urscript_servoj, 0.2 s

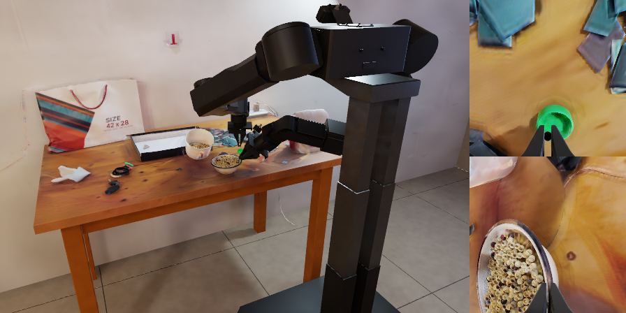R joints -20 -2 59 -92 -73 -56 15, 372 150 50, 53 53 -67, -6 -76 -65, 3. L joints 61 -15 -88 62 74 23 -66, 528 85 38, 8 -2 -100, -42 -91 -1, 5. Camera -758 692 598, 83 -38 -40, -41 -91 0
servoj([-0.3412, -0.0327, 1.0326, -1.6084, -1.2793, -0.9800, 0.2628]) # right
rq_move(248) # right
servoj([1.0634, -0.2705, -1.5347, 1.0799, 1.2965, 0.4062, -1.1557]) # left
rq_move(243) # left

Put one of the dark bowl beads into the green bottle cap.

rq_move(255) # right
servoj([1.0560, -0.2663, -1.5337, 1.0710, 1.3002, 0.4037, -1.1540]) # left
rq_move(251) # left
